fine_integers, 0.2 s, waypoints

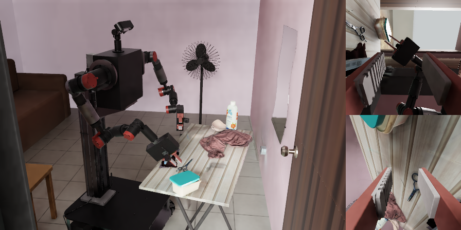R 456 -269 91, 55 33 -77, -79 -9 -60, 28. L 371 29 170, 35 -94 -1, 1 -1 100, 40. Camera 950 -1673 888, -32 88 -34, 94 35 0
45591,-26892,9116,-19138,15622,-3014,2815,37119,2861,16968,15641,2915,2726,3966

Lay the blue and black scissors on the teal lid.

45975,-16721,7974,-20405,21495,-916,2834,37119,2861,16967,15608,2880,2693,3971
